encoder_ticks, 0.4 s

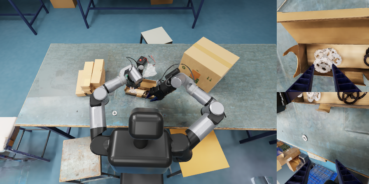R joints -84 -72 55 -100 -127 71 -36, 355 -59 152, -3 64 -77, -14 -76 -63, 47. L joints -105 36 -76 -65 88 89 47, 499 74 77, 24 9 -97, -19 -97 -14, 36. Camera -123 -6 1112, 49 2 -87, 2 -100 -2
1092,1232,2679,912,598,2856,1635,47,848,2463,1178,1307,3047,3059,2582,36

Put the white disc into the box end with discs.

1096,1218,2674,886,594,2846,1646,48,874,2454,1166,1299,3031,3033,2570,30
